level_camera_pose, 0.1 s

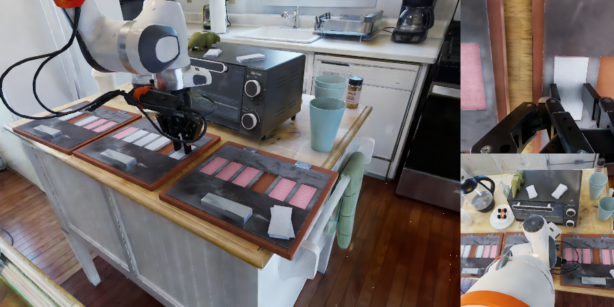R -140 382 660, 0 100 0, -85 0 53, 31. Camera 410, -2 52 85, 100 3 0
R465596415500600500415500553031

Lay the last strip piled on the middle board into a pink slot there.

R465592414500600500415500552066
